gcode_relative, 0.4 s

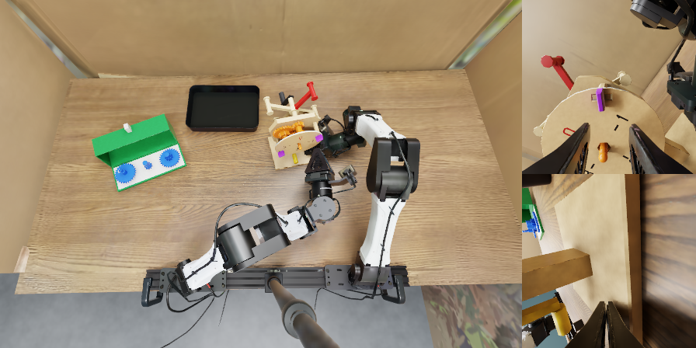R 413 -126 24, -8 82 -57, 1 -57 -82, 0. L 339 -130 177, 100 1 8, 8 -46 -88, 32. Camera 33 34 893, 33 1 -94, -1 -100 -1

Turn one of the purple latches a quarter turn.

T2 G91 G1 X0.1 Y-0.2 Z0.5 A-0.2 B-0.1 C-0.1 S31.6
